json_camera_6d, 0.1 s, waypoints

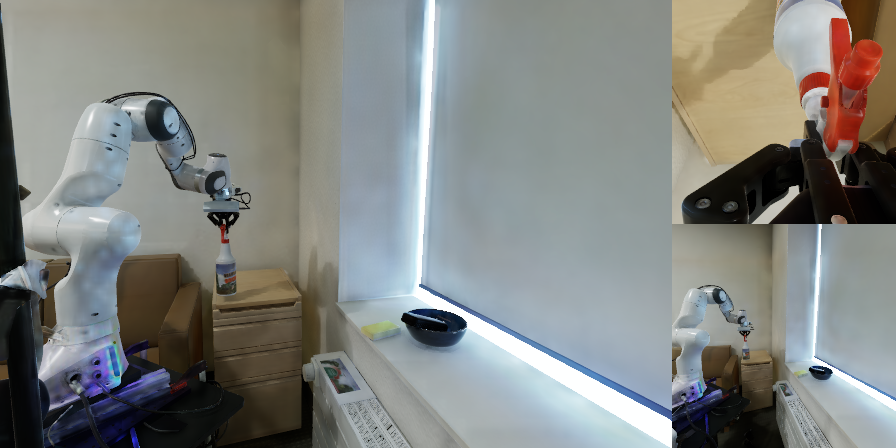R -487 28 1463, -9 85 51, -98 0 -18, 16. Camera 528, 2 -99 -12
{"arm": {"position": [-0.487, 0.028, 1.463], "rotation": [0.155, 0.520, -0.840, -0.984, 0.005, -0.179], "gripper": 0.016}}

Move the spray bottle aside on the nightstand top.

{"arm": {"position": [-0.487, 0.026, 1.464], "rotation": [0.157, 0.526, -0.836, -0.984, 0.008, -0.180], "gripper": 0.000}}
